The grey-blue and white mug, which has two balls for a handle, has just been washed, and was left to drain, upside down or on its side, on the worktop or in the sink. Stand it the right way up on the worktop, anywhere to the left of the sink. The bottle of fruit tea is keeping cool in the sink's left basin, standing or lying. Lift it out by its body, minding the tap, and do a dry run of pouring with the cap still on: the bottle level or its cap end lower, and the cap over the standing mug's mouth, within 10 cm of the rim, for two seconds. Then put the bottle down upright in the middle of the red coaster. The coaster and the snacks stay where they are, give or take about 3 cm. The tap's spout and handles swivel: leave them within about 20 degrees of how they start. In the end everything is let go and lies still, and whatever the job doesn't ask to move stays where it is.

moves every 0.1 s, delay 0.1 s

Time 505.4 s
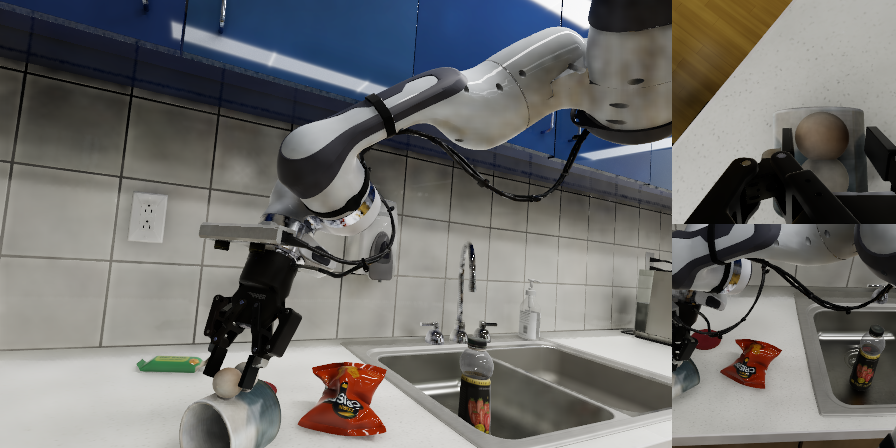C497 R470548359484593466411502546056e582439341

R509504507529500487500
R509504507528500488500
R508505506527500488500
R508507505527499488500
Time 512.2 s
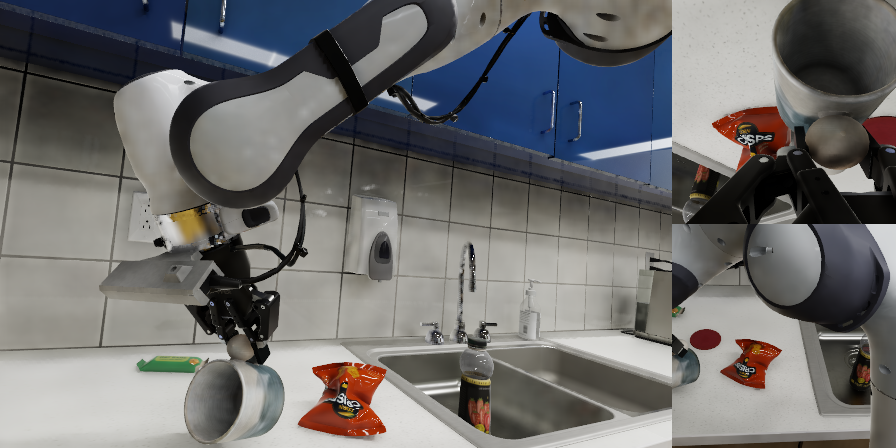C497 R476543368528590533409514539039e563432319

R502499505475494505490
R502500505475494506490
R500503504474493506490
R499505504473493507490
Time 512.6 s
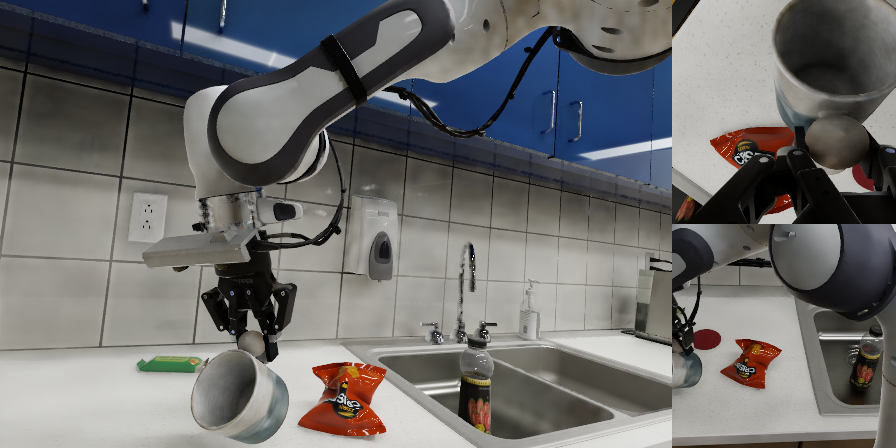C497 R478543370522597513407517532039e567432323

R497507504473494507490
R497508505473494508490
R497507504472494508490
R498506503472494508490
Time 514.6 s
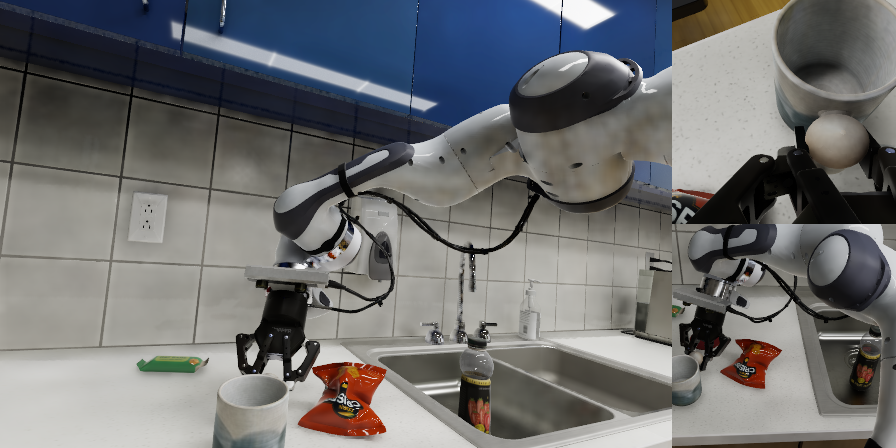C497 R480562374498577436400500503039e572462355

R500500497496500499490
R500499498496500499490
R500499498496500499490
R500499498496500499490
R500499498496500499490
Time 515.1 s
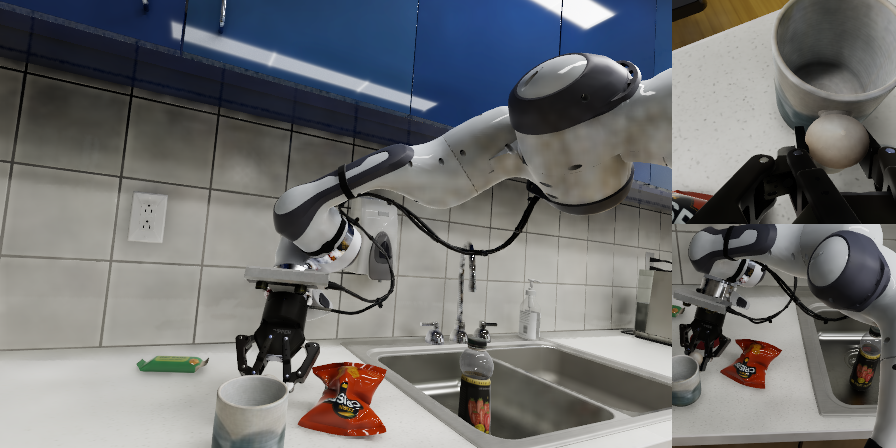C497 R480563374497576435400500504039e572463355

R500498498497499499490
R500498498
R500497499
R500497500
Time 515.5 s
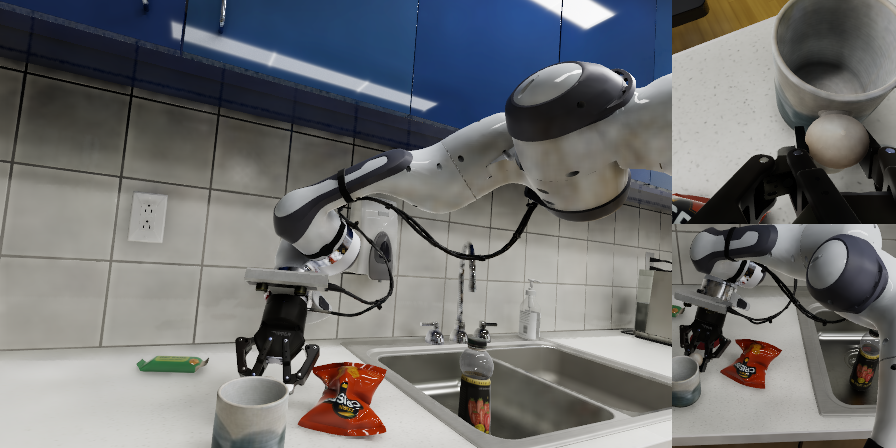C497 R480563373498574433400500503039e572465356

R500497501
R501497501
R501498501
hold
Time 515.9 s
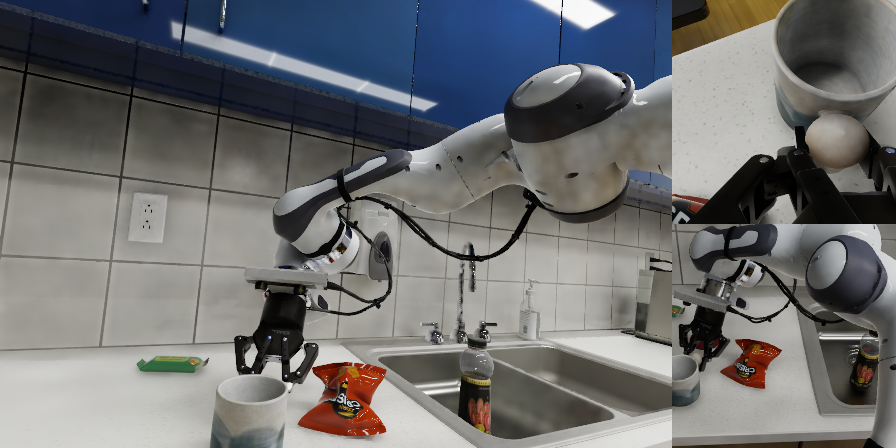C497 R480562373498574432400500503039e572466356

R502500500
R502500500
R502500500501500499517
R502500500501500499517
R502500500501500500517
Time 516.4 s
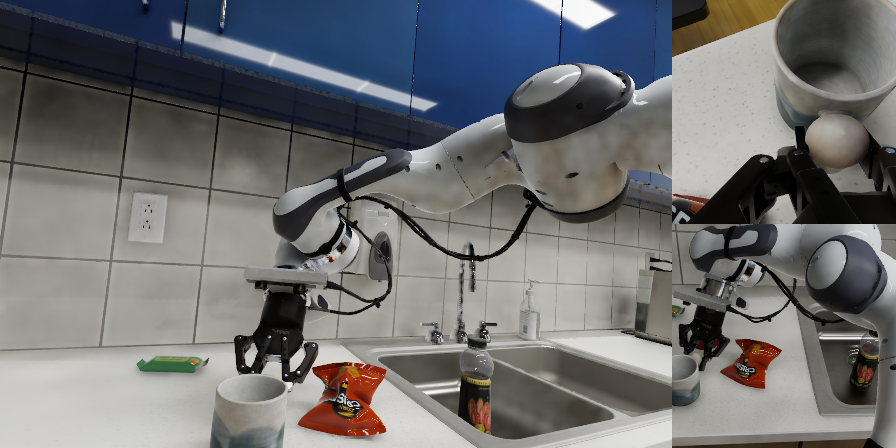C497 R480562373498574432400500503044e572465356

R502501501501500500512
R503502501
R503503501
R503503501
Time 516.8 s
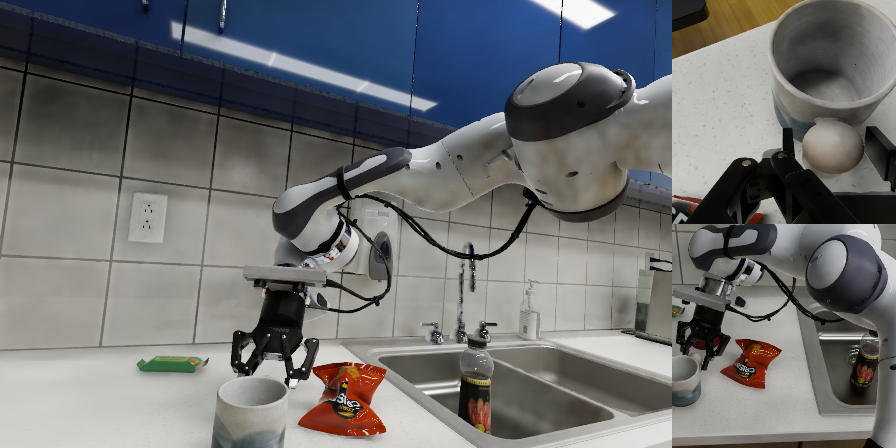C497 R480562373498574433400500503056e572465356

R503503501
R503503501
R502503500
R502502499
R501502500
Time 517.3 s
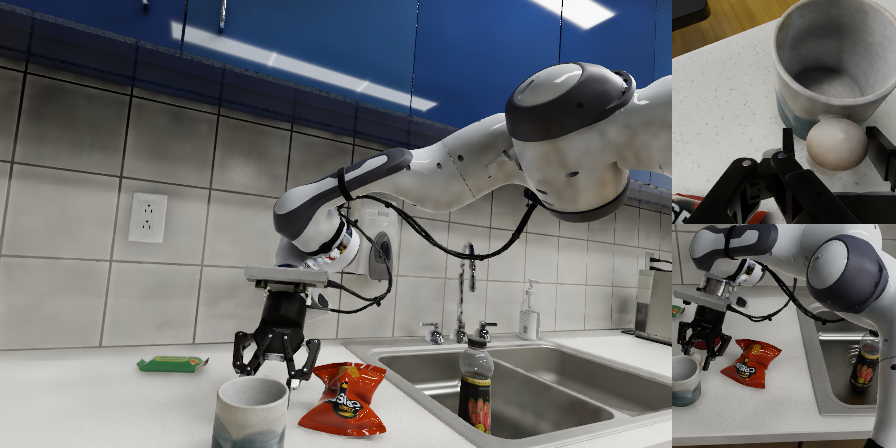C497 R480562373498574433400500503056e572465356

R500490511
R499477522
R500460531
R501447535
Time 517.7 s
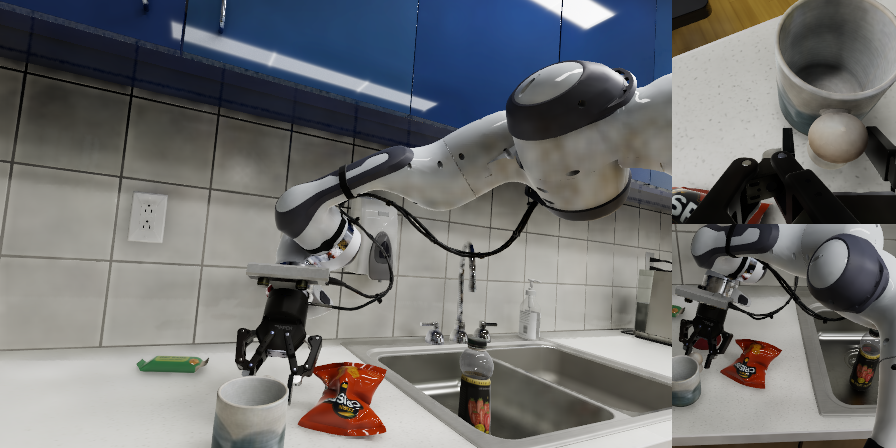C497 R481560376498575433400500503056e572465356

R509448534502492501511
R516455531505486501511
R524466528507479501522
R529473526508476501513
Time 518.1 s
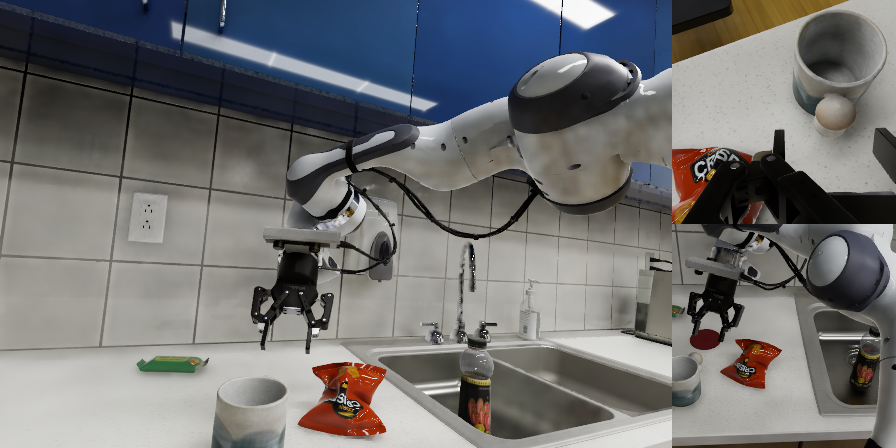C497 R486543387504578438400500494067e572462354

R520483518505482501512
R524489519504481500510
R530492522504479500507
R525496518503482500507
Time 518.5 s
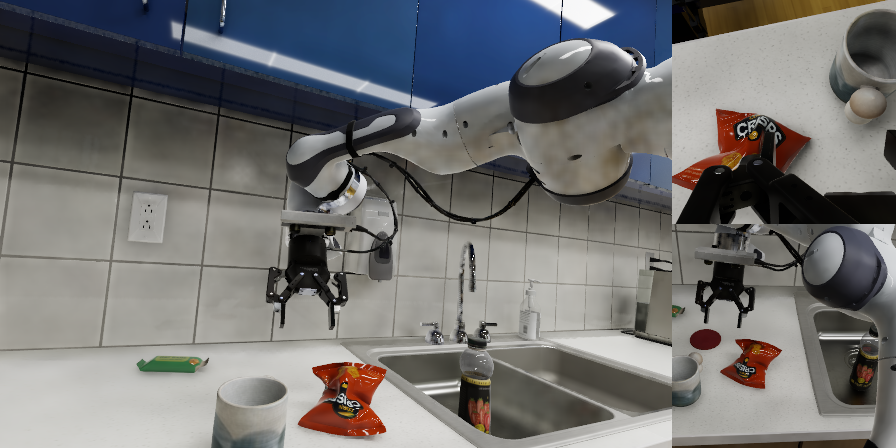C497 R495539393515582445403501475085e571460353

R527498520502482500500
R531501522502480499500
R529502520501482499500
R531504521501481498500
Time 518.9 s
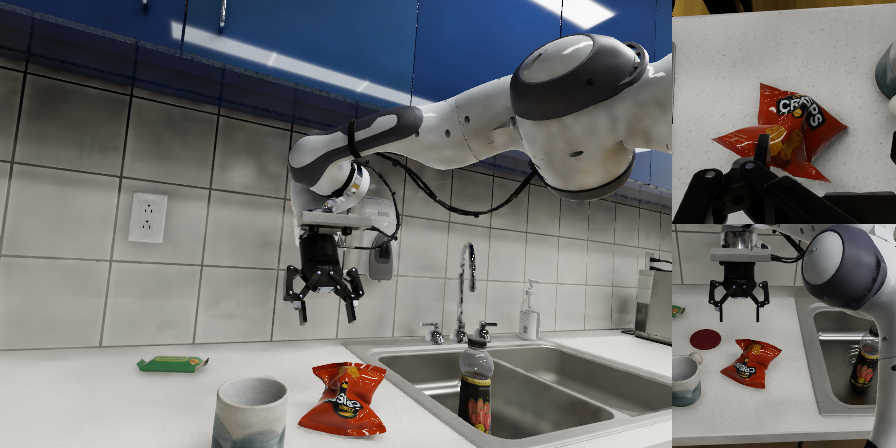C497 R504539399525584452409504459087e571459352

R534506522500480497500
R531506520500481497500
R533507520499480497500
R535508521499479496500
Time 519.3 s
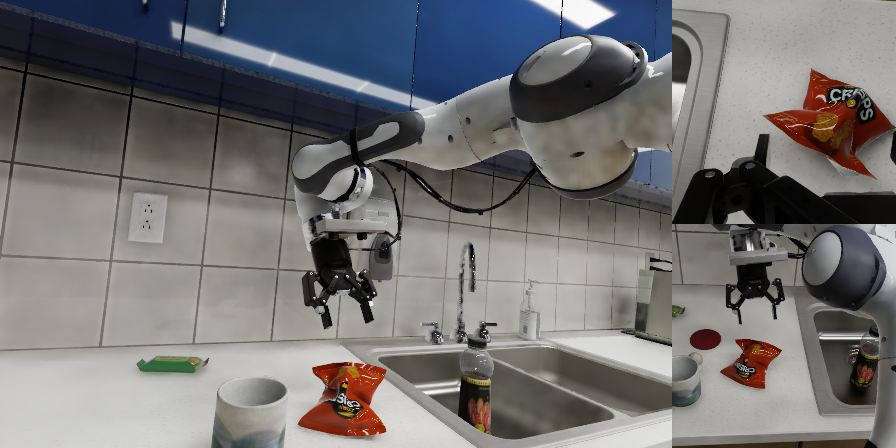C497 R513541406535585460418507444087e571459352

R533507518499481496500
R535508518498480495500
R537508519497479495500
R533508517497481495500
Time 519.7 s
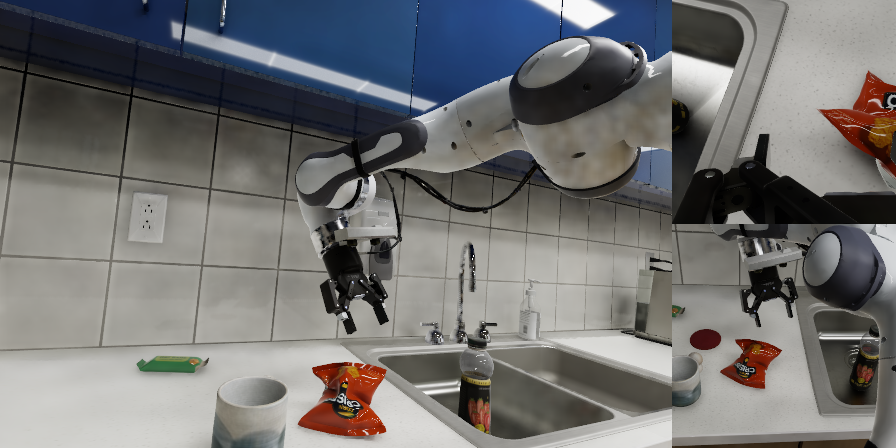C497 R524543413546583468430511429087e572459352

R534509519496481495500
R536510520496480495500
R532510519496482495500
R533511520496481495500
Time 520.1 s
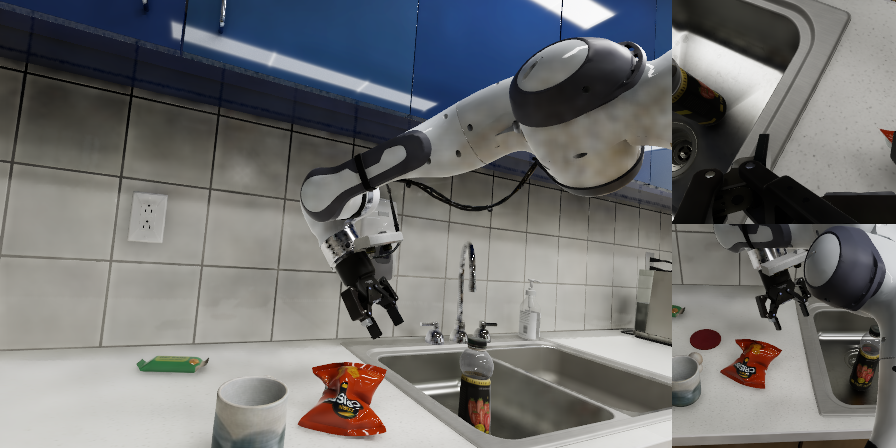C497 R535545420556579475444513418087e573458353

R534512522495480494500
R530511519495482495500
R532512520494482494500
R533512522494481494500
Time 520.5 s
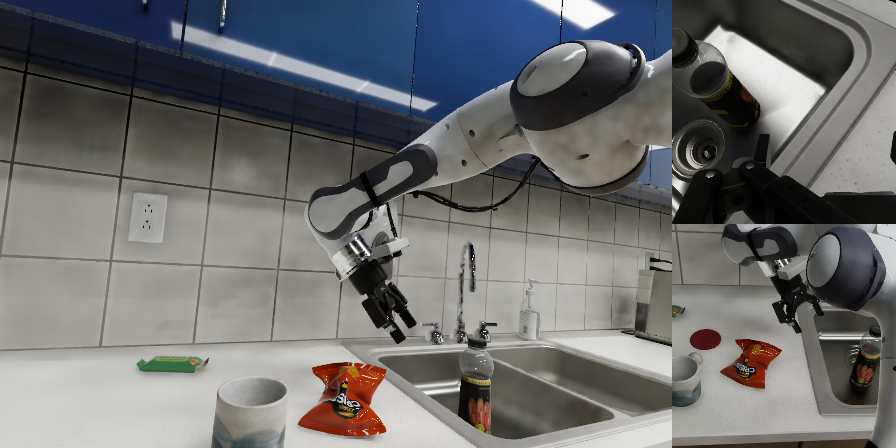C497 R546547426565573482460514409087e574458353

R530511520494483494500
R531514520493483494500
R532516521493482493500
R527516519493484493500
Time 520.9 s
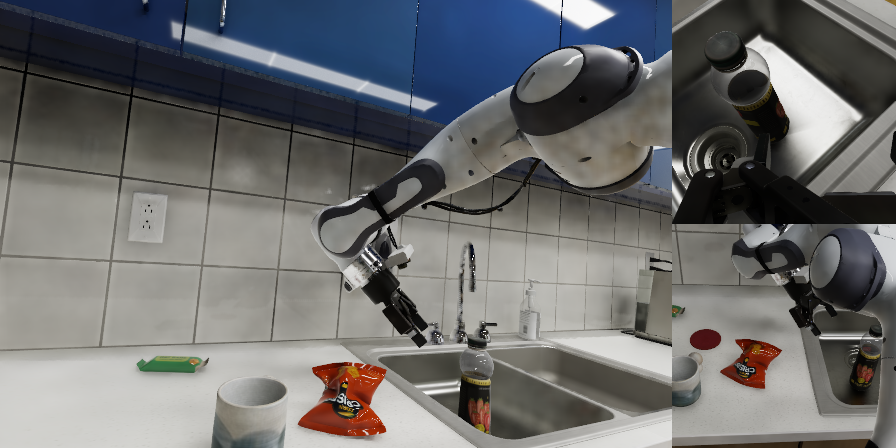C497 R556549432573568489474513404087e575459354

R526524518493485493500
R524530517492485493500
R522535517492486493500
R513531512493490496500
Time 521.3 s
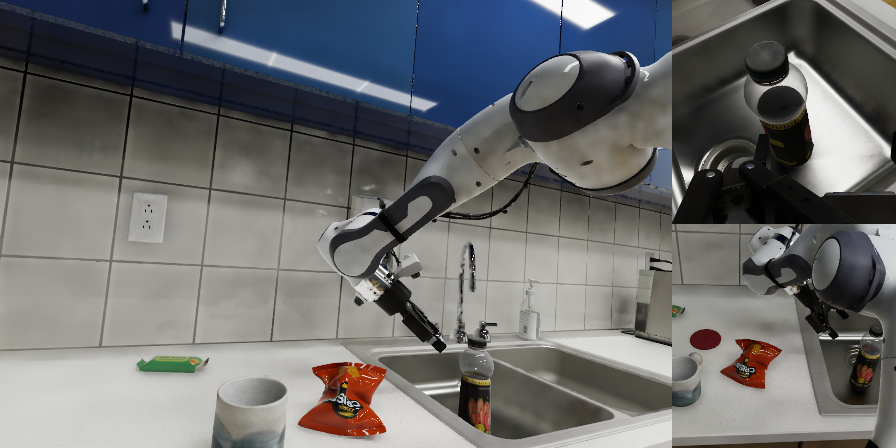C497 R567553438580560497490509401087e576460355

R508532510494492497500
R505530510495492497500
R504529510495493497500
R503528509495494498500
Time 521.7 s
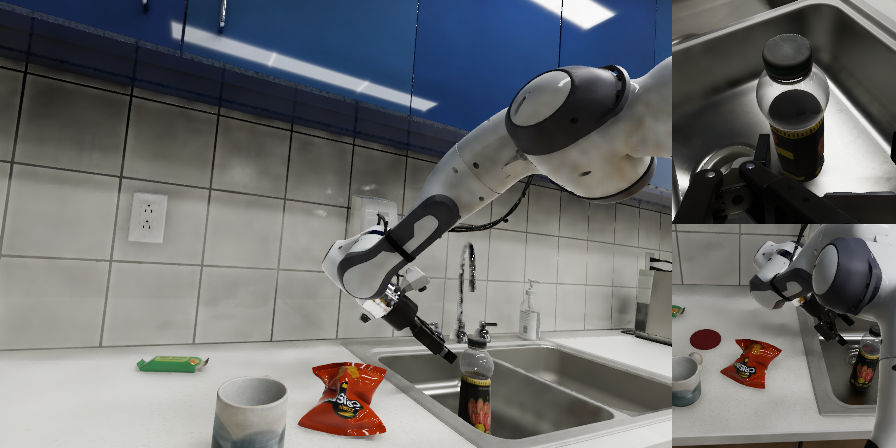C497 R572559441583556500497505400087e576463356

R501527508495494498500
R499524507496495499500
R497522507497495499500
R496521506497496499500
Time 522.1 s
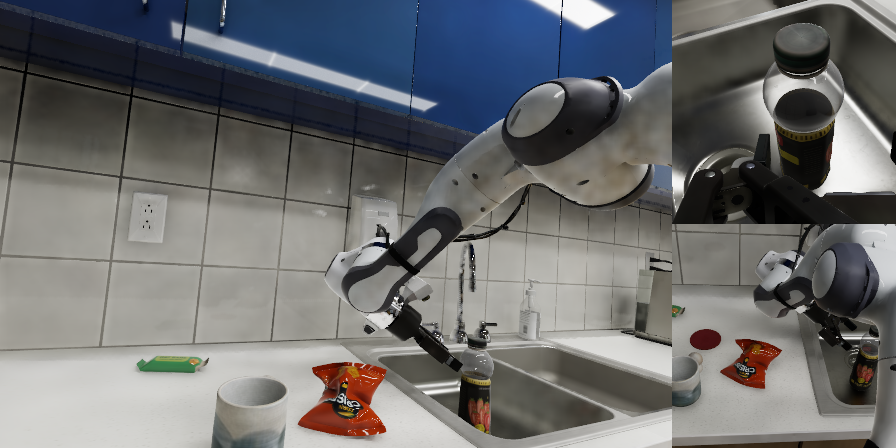C497 R574563442584554502501503400087e576465357

R496520506497496499500
R497521506497496499500
R495519505497497499500
R494517504497497500500
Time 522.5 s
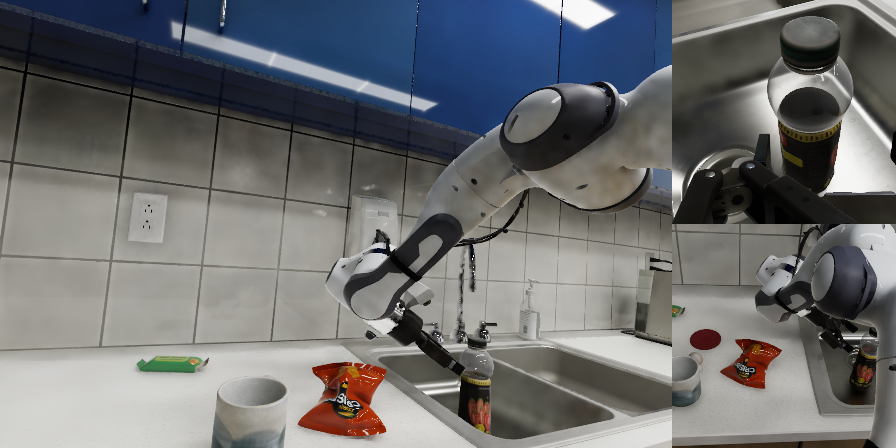C497 R576565443585552503503502400087e576466358

R492515504497498500500
R492514504498498501500
R492513504
R492513504
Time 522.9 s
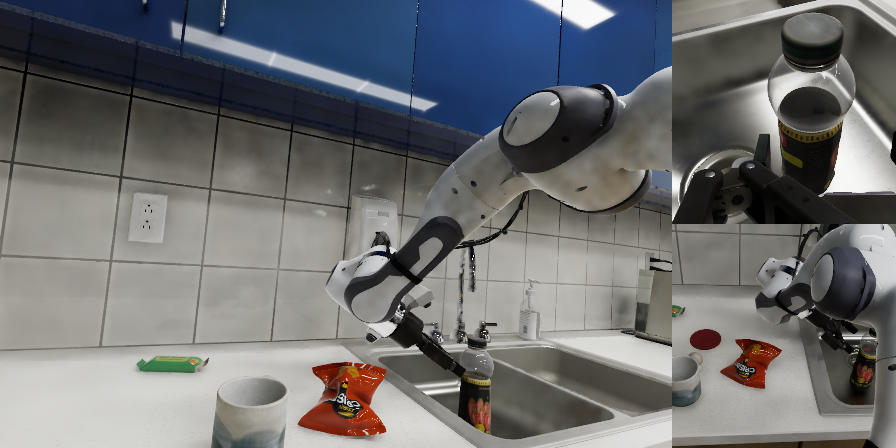C497 R576566443585552504503501400087e575467358

R493512504
R494509504
R497505503
R499502502
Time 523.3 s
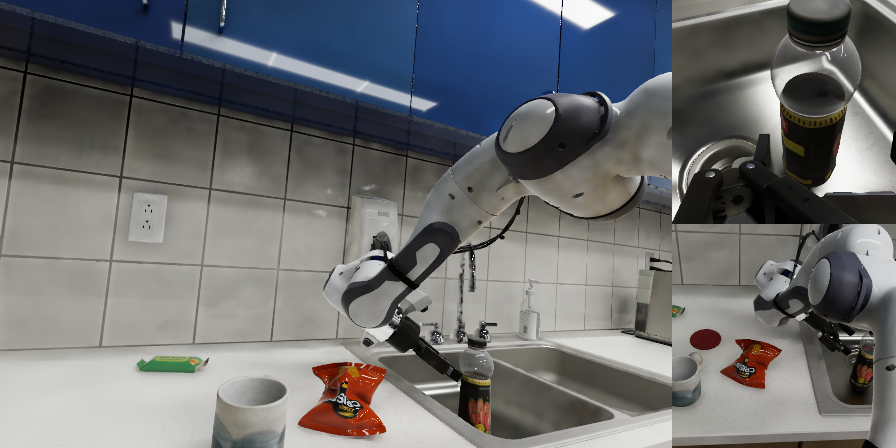C497 R574568444585553504505500400087e575469359

hold
R501498500
R500498499
R500498498
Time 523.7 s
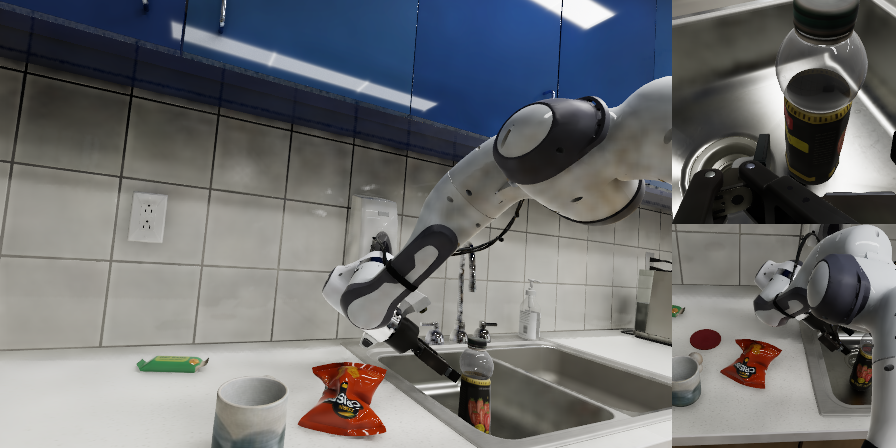C497 R574569445585553504505500400087e575470359

R501499498
R501499498
R501499498
R501499498
R501499498
R500499498
R501499498
R501499498
R501499498
R501499498
R501499498
R501499498
R513507499499500499500
R524515500498500498500
R527517501498500498500
R528520503499500498500
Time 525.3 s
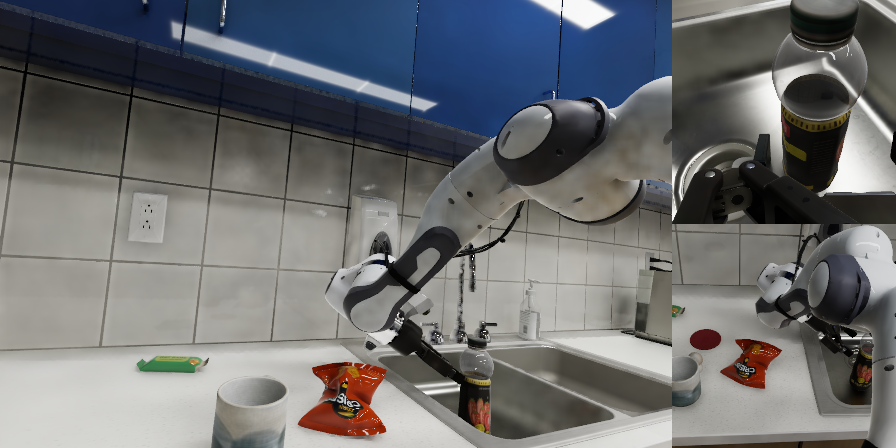C497 R577570444586551503504499400087e575470359

R524521506
R520521507500498500500
R516519507
R513517507500498500500
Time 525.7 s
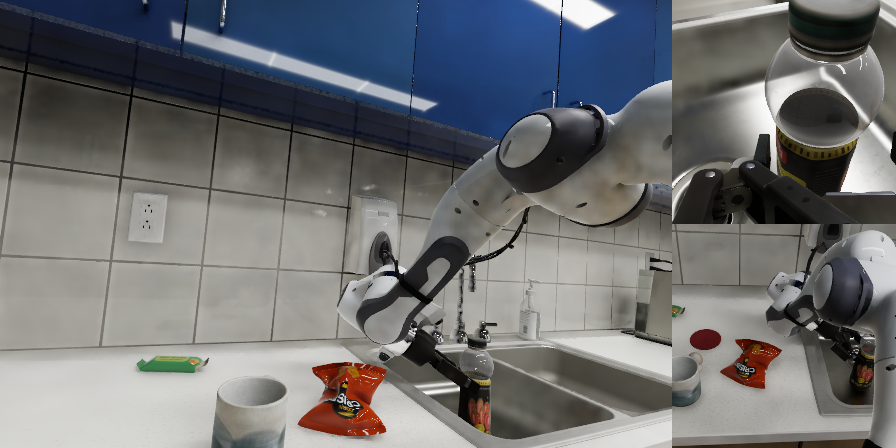C497 R586574443587549501503497400087e577472360

R508513507
R506512507
R505512507
R507512507501498502500
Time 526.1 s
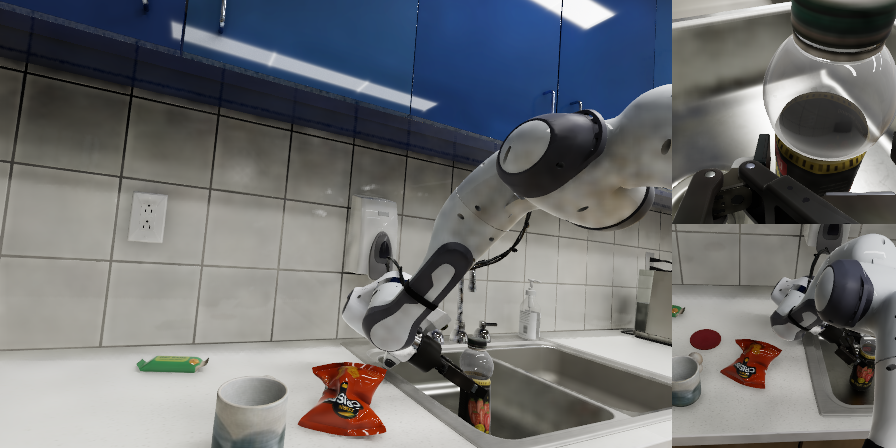C497 R589576443588547500503496400087e578472361

R508512507501498502500
R509513507501498502500
R506511506501498502500
R503510506501498502500
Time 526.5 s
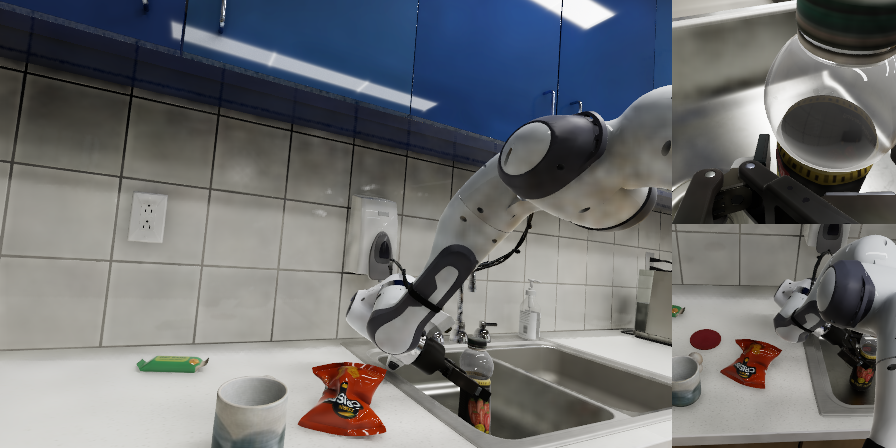C497 R591577444588547500503496400087e579473361

R501509506501498502500
R499508506501498502500
R499508506501498502500
R499508506501498502460
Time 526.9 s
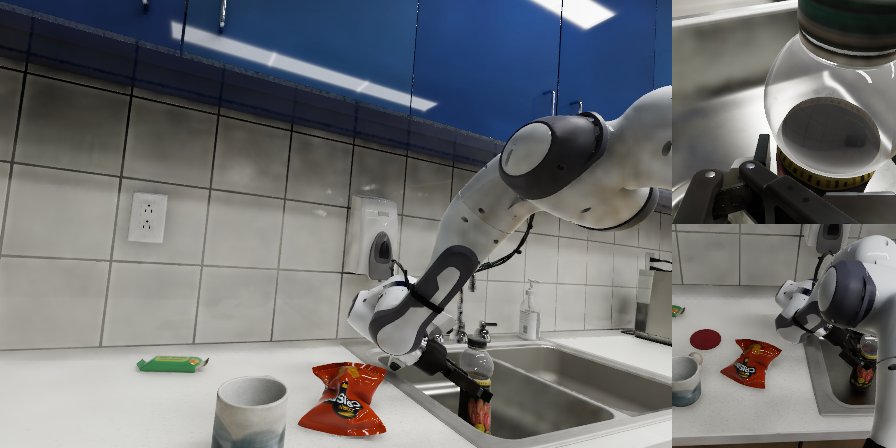C497 R591578444588548501503496400087e579473361

R500507504501498502460
R500506502501499501460
R500504500500500501460
R499503499500500500460
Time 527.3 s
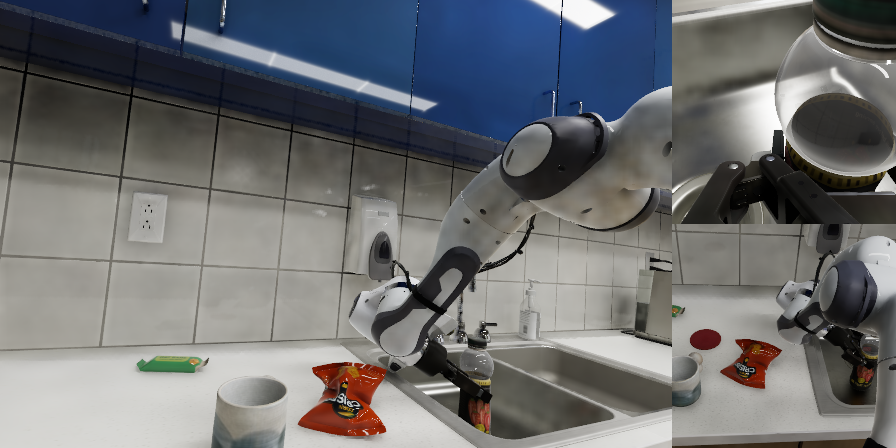C497 R592579445587549503505497400068e580473362

R499503499500500500460
R499503499500500500460
R499503499
R499503499
R499503499
R499503499
R499503499
R499503499
R499503499
R499503499
R499503499
R499503499
R499503499
R499503499
R499490499
R500476498
R502458494
R504441490
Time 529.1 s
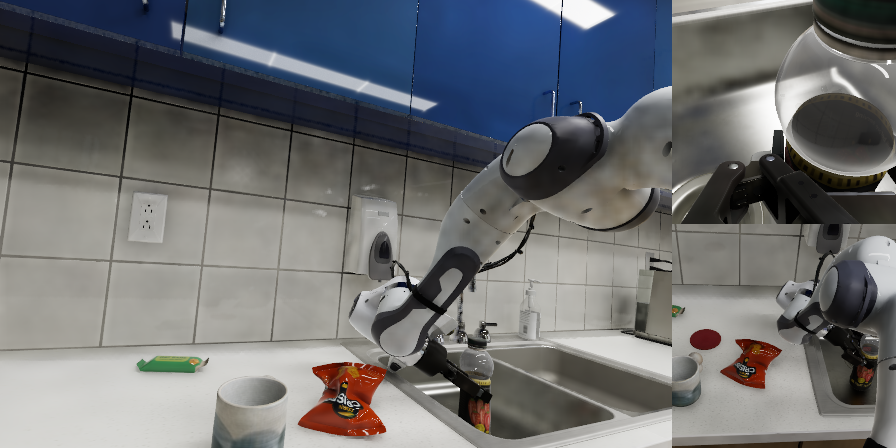C497 R592578446587549503505497400068e580470361

R508423482
R511412474
R510428473
R511428467498502500490
